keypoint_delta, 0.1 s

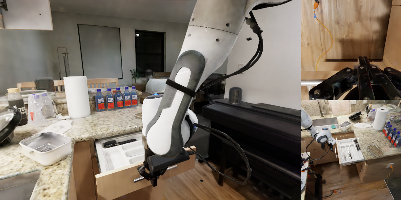R 7 434 475, -2 100 5, -91 0 -42, 0. Camera 344, 0 22 97, 100 2 0

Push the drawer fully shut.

R501497498495500499503500502
